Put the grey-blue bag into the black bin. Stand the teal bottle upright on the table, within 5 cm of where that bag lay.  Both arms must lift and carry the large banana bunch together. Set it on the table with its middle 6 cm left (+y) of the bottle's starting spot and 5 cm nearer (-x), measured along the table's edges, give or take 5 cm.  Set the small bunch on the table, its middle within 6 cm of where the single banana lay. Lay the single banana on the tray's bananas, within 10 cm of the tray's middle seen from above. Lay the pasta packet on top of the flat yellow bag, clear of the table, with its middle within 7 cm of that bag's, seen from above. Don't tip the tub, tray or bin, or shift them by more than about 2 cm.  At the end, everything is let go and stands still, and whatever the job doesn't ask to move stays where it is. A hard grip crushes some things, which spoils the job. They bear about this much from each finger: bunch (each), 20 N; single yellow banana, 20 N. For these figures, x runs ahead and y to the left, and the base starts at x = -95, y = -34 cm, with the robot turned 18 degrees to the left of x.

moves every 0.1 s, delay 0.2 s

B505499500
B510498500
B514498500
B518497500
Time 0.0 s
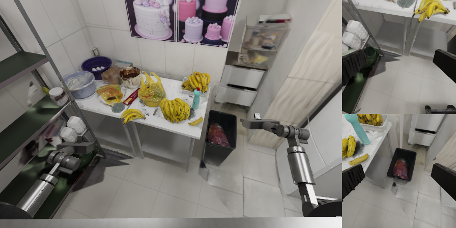C548 R623699414498566575600501502096e629663278 L366722386499571570600503499096e364666251 E500548

B520496500
B521495500
B522495500
B522495500
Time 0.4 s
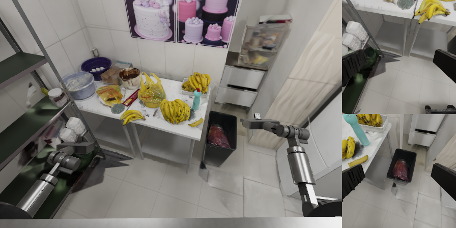C548 R624702416499566575600501501096e629667280 L367725391499571570600503498096e363669256 E500548

B522495500
B522494500
B521494500
B521494500
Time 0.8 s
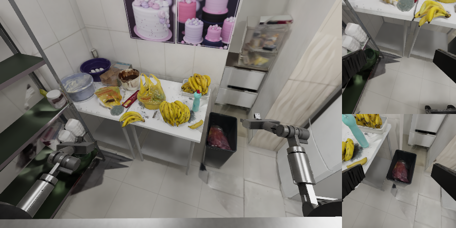C548 R623702416500566575600501500096e628666280 L366725392500571570600503497096e362669257 E500548

B521494499
B521495499
B522495499
B522495500
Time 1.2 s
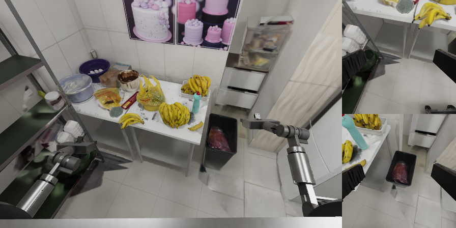C548 R622704419499566575600501500096e627668282 L364727394500571570600503498096e360671259 E500548

B522494500
B522494500
B521494500
B521494500
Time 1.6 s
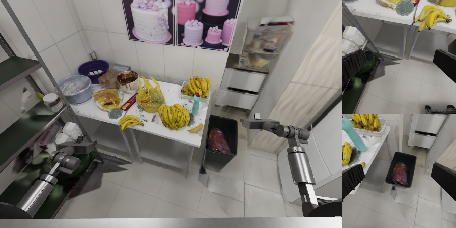C548 R625704417499566575600501500096e630669281 L368727392500571570600503498096e364671258 E500548

B521495500
B521495500
B522495500
B522495500
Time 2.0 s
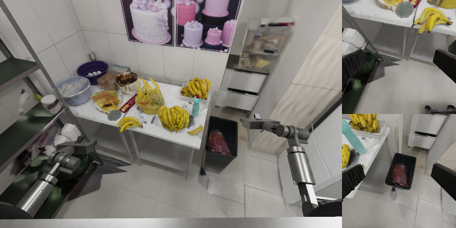C548 R620708419499566575600501501096e626672283 L363731392499571570600503499096e360675257 E500548

B522494499
B522494499
B521494500
B521494500
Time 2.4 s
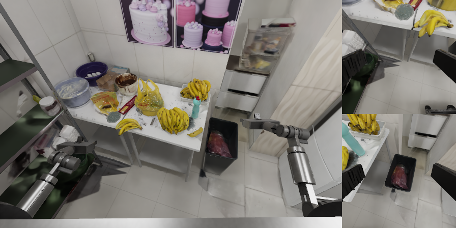C549 R624706415499566575600501501096e630671279 L367729389499571570600503498096e364673254 E500548

B521495500
B521495500
B522495500
B522494500
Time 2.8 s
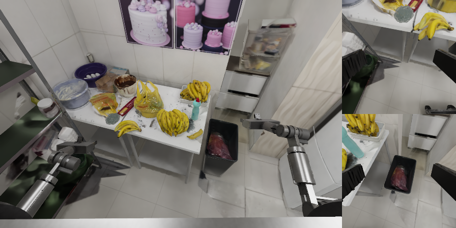C549 R624706413499566575600501500096e629670276 L366729387500571570600503498096e363673253 E500548

B522494500
B522494500
B522494499
B521495499
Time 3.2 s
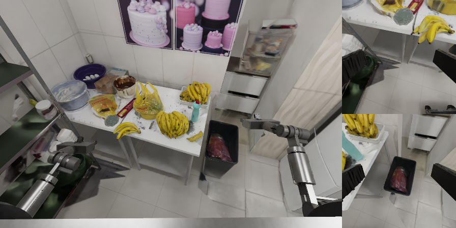C548 R624701419500566575600501500096e628666282 L366724394500571570600503498096e362668260 E500548

B521495500
B521495500
B521494500
B522494500
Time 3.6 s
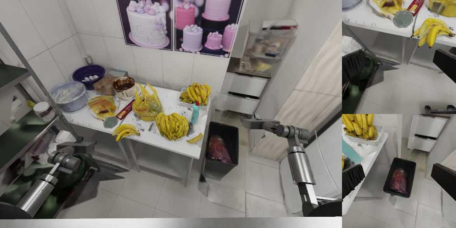C548 R623701418499566575600501500096e628666281 L366724392500571570600503498096e362668257 E500548

B522494500
B522494500
B522495500
B521495500
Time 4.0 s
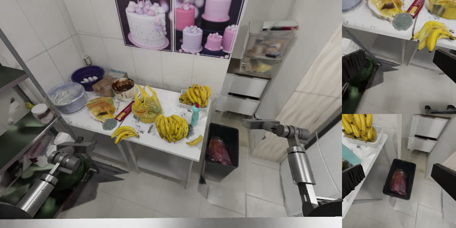C549 R625703416500566575600501500096e629668279 L367726392500571570600503498096e363670257 E500548

B521495500
B521495499
B521494499
B522494500
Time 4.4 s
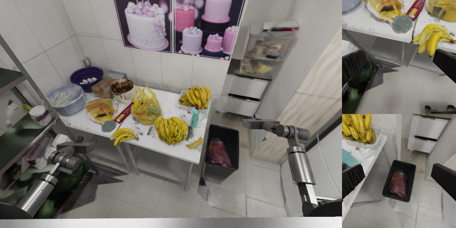C547 R624699422499566575600501501096e630664285 L367722395499571570600503498096e364666261 E500548

B522494500
B522494500
B522495500
B522495500
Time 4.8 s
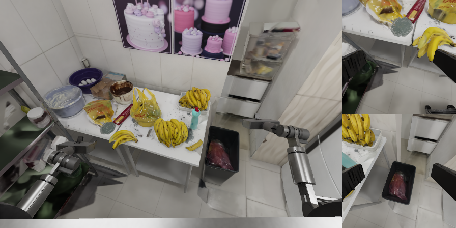C549 R624701416501566575600501499096e627666279 L366724395501571570600503496096e360669260 E500548

B521495500
B521495500
B521494500
B521494500
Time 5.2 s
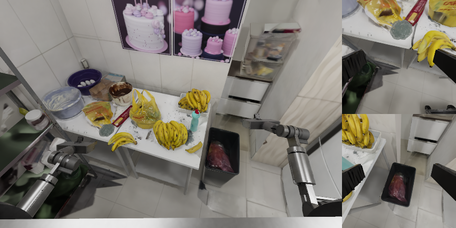C548 R626701418500566575600501499096e629666282 L368724396500571570600503497096e363669261 E500548

B522494499
B522494499
B522495500
B522495500
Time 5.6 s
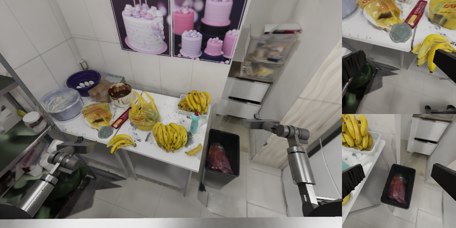C549 R626701415500566575600501500096e630665278 L368724392500571570600503497096e364668257 E500548

B521495499
B521494499
B521494500
B521494500
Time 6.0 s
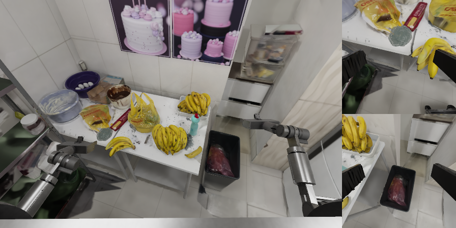C548 R625701419498566575600501502096e631666283 L368724391499571570600503499096e366669256 E500548

B522494499
B522495499
B522495499
B522495499
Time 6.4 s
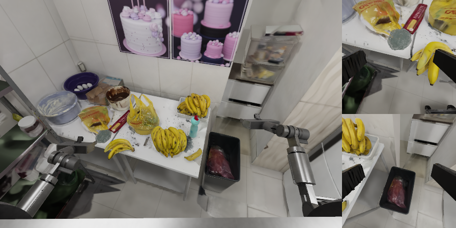C548 R626701417500566575600501499096e629666281 L368724395500571570600503497096e363668260 E500548

B522494500
B521494499
B521494499
B521494499
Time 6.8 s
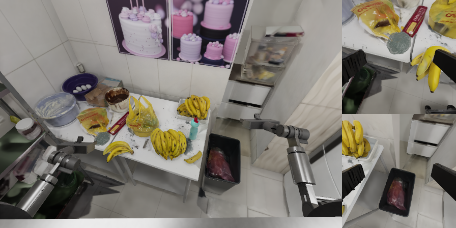C548 R624702416500566575600501500096e629667279 L367725392500571570600503498096e363670257 E500548

B521495500
B522495500
B522495499
B522495499
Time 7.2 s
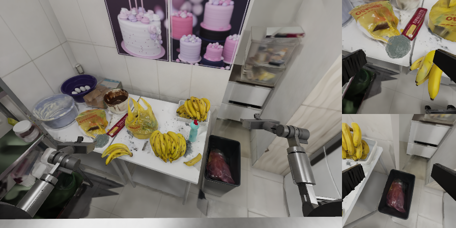C548 R625703419498566575600501502096e631668282 L367726390499571570600503499096e365670256 E500548

B522494499
B521494499
B521494500
B521494500
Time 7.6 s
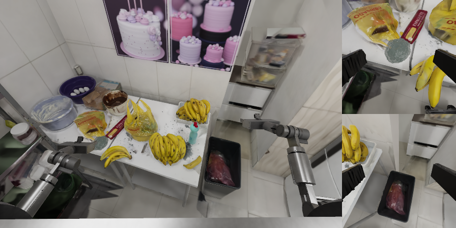C549 R628703415499566575600501500096e633668279 L371726390500571570600503498096e367671256 E500548

B521495499
B522495499
B522495499
B522494499
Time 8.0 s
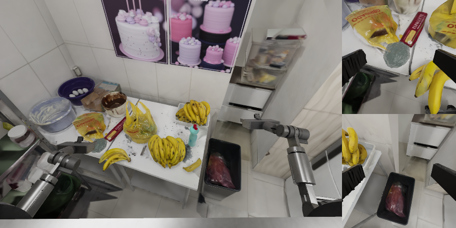C548 R624702417500566575600501500096e628667280 L366725394500571570600503497096e362670259 E500548

B522494500
B522494500
B521494499
B521495499
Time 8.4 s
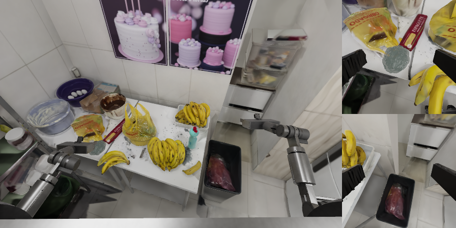C548 R625700419499566575600501501096e631665283 L368723393499571570600503498096e365667258 E500548

B521495499
B521495499
B522495499
B522494500
